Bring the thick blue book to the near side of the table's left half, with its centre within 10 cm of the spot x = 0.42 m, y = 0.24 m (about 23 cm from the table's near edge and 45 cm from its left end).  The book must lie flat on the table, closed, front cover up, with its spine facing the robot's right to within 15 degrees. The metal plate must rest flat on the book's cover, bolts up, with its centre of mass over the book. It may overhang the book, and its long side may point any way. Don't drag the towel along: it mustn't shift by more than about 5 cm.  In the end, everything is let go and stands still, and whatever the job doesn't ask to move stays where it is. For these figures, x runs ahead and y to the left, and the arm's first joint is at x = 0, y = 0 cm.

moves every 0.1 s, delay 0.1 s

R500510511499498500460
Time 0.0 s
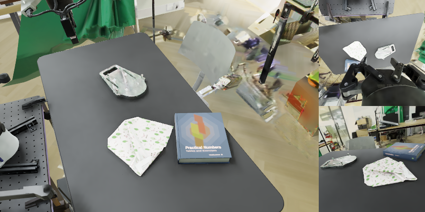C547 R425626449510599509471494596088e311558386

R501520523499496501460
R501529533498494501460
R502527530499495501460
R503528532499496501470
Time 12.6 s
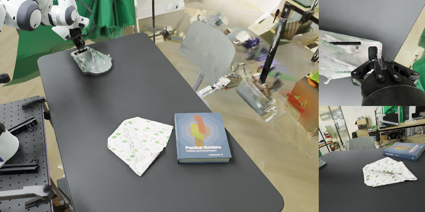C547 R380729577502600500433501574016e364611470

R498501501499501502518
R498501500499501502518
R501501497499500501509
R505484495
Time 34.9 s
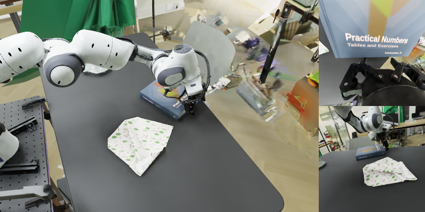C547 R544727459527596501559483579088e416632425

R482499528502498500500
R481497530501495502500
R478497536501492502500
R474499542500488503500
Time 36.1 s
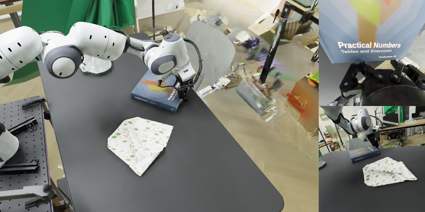C547 R534727483527596504536486592088e412630433

R450505538495484508500
R448505537495484509500
R443505535496483511500
R439505533496482513500
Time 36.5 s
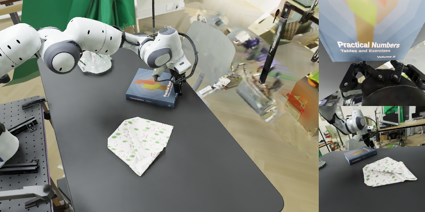C547 R526727493523597503523492597088e410629437

R449504523497487511500
R447504520496487512500
R443504518496486513500
R450503514497488511500
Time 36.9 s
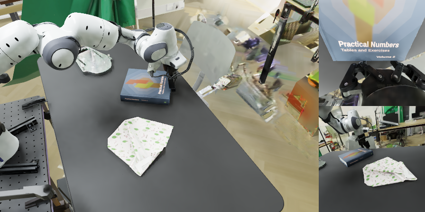C547 R515728500514599502508497600088e408626439

R445503513497487512500
R441502511496486512500
R447501507496489511500
R442501505496488510500
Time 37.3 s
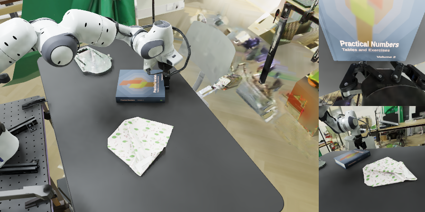C547 R507729504507600502498499600088e407623440

R438500503497487509500
R446499500498489507500
R441498497498489505500
R438498494498488504500
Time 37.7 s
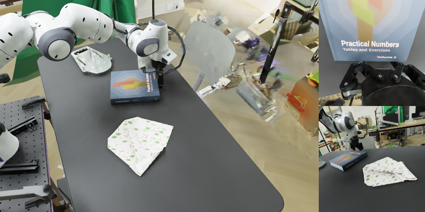C547 R497729506501600500488500599088e405617441

R446498493499490503500
R441497490499490503500
R438497487499490502500
R446497487499492502500
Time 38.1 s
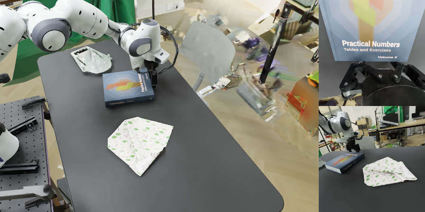C547 R487730507500600500478500598088e402609441

R441497484498493502500
R437496482498493502500
R446496483499494501500
R443496482499495502500
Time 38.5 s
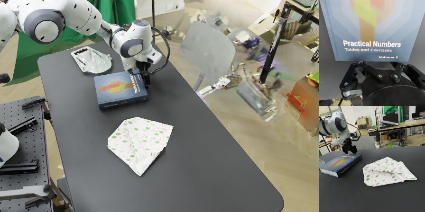C547 R477730505500600500472500596088e399601440

R443496480499495501500
R444496479499496501500
R446496479499497501500
R450495480499498501500
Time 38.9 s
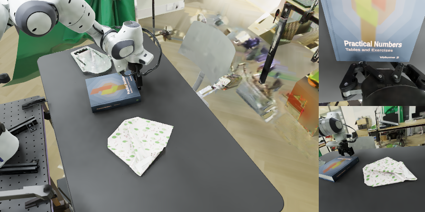C547 R467730502499600500468500595088e396594439

R455495482
R467495486
R476496489
R486496493
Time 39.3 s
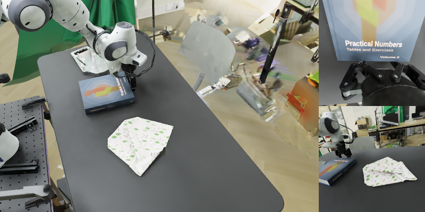C547 R460729500499600499466500594088e393590438

R492497496
R495497497
R498497498
R501497499
R504497500
R506497502
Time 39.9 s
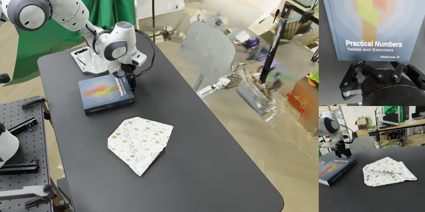C547 R460729500499600499466501594088e393589438

R506498502
R504500502
R502501501
hold
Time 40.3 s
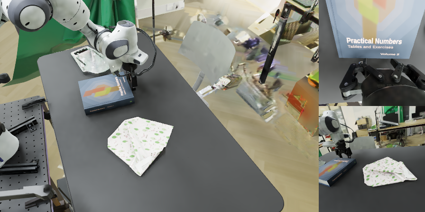C547 R462728500499600499466501594088e393590438

hold
hold
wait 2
R511491504500499500460
R523482508500499500460
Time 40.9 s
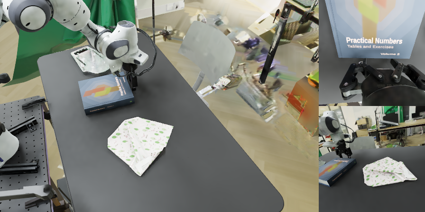C547 R462728500499600499466501594087e394590438

R524461510500498500460
R520444509500498500460
R501447516500497500469
R482453522500496501479
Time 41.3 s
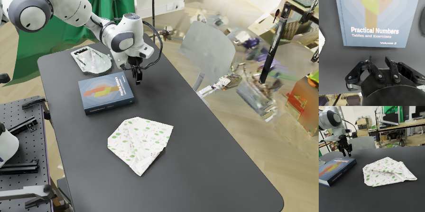C547 R469719502499600498465501594049e393589437

R470464525500495501490
R462478527500495500500
R458489527500496500500
R455495526499497499500
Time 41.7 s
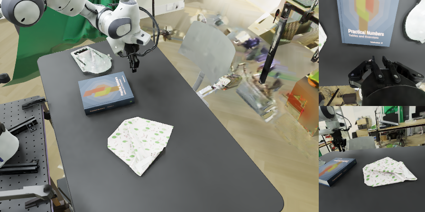C547 R463709511498600499460500591034e390585437

R463498517
R464497517499499499500
R463495518500499499500
R460495521500499499500
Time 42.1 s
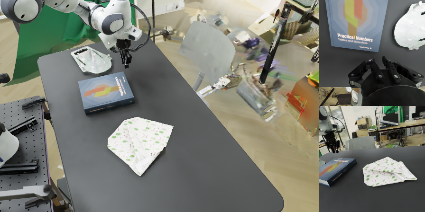C547 R452709520497600499455500589034e386585441

R466494516
R465495518500499498500
R463495519
R460495522500499498500
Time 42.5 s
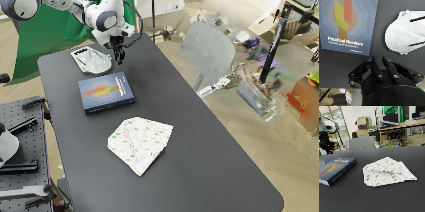C547 R444709527497600499452500588034e384584443

R466495517
R465495518500499498500
R465495519500499498500
R462495523500499498500
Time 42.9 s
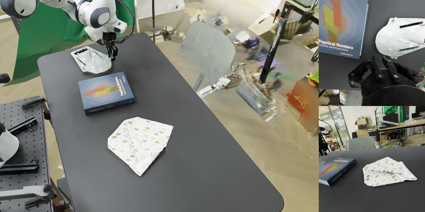C547 R434709534497600498448500586034e380584446

R468495518
R468495521500499498500
R467496523500499498500
R465496527501499498500
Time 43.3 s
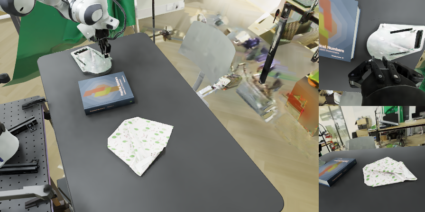C547 R424709541497600498445500584034e377584448

R471497522
R469498524500500498500
R468500525500499498500
R465501529500499499500
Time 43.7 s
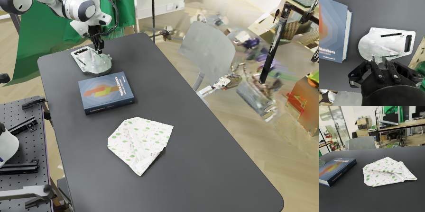C547 R414708547498600499442500582034e374585451

R471502525
R470503526499500499500
R470504528499499499500
R466505531499498499500
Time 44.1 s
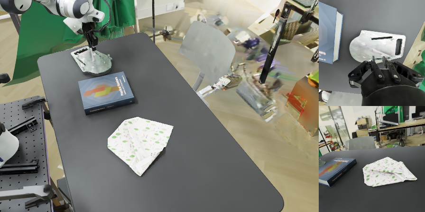C547 R405708555499600499439500579034e371587454

R471505527
R470507528500499499500
R470509529
R468511531500499499500
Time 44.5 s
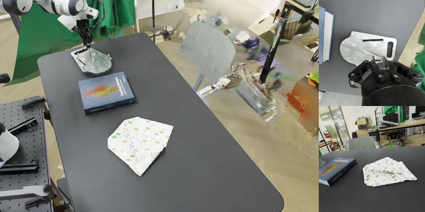C547 R395709563499600499436500576034e368591459

R473510527
R475510526500500499500
R480510523500500499500
R482509521
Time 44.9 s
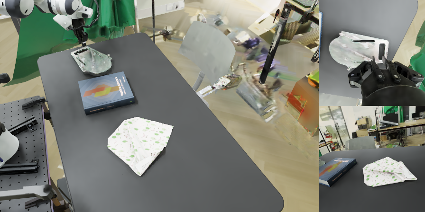C547 R388711569499600499433500574034e366595462

R484508519
R486507516500501499500
R488506514
R489505512
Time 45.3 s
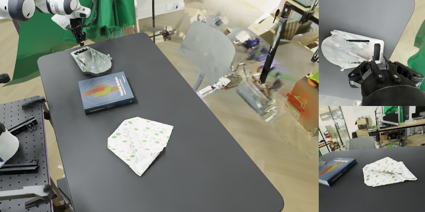C547 R384713574499600499432500573034e364599465

R489504511
R489504510500501499500
R489504510
R490503508
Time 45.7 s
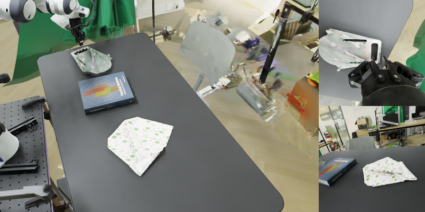C547 R382714576499600499431500573034e363602467

R492503506
R494502504
R495501503
R495501502
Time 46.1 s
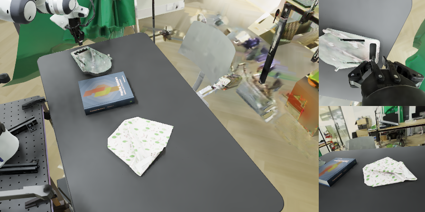C547 R381715577499600499431500573034e363603467

R496500502
hold
hold
hold
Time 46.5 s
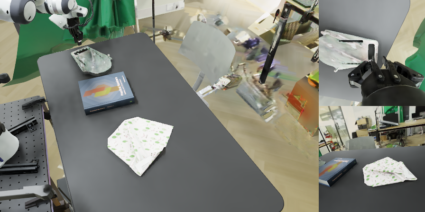C547 R379715578500600499432501574034e362604468

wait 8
R501512499
R500521499
R500527499
R500523502
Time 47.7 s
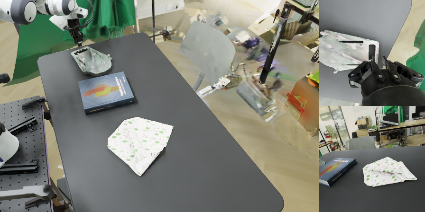C547 R379719576499600497432502574034e362605468

R501520505
R501516506
R501514507
R500512507
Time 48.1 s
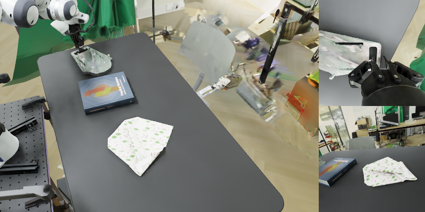C547 R379724576499600496432502574034e363608469

R500511507
R500511507
R500511507
R500511506
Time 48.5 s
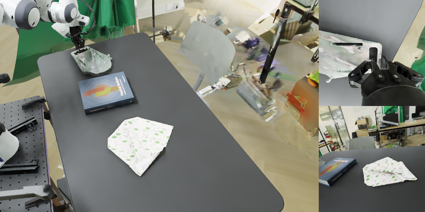C547 R379727576499600497432502574034e363610470

R500508506
R500505507
R500502507
R500501507
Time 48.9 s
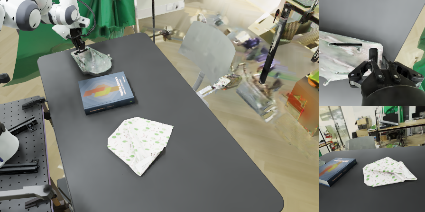C547 R379729576499600497432502574034e363611470

R500500506
R500501506
R500501505
R499501503
